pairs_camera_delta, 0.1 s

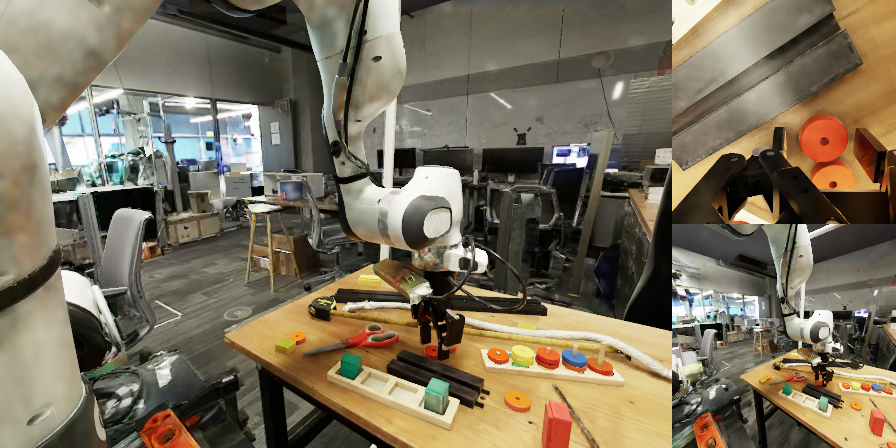R 189 238 643, 4 98 20, -33 -18 93, 50. Camera 395, -3 -98 -21

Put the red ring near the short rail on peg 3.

position x=+1 y=+5 z=+6 rotation rx=+0.6 ry=-0.1 rz=+0.2 grip=-1
